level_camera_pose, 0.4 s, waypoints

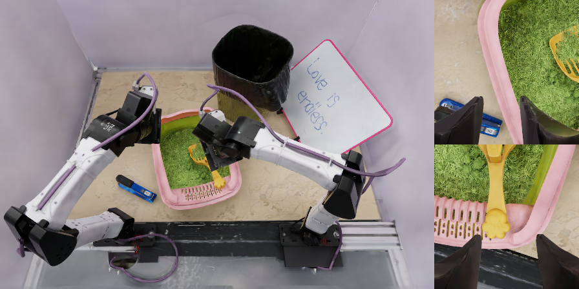R 13 751 352, -17 90 39, 92 0 40, 46. L -204 708 425, 2 76 65, 100 2 -5, 36. Camera 946, 0 88 48, 100 0 0
R503688338483590539592500540046 L449677356502576565600502495036

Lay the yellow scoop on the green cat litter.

R503688338483591538591500541047
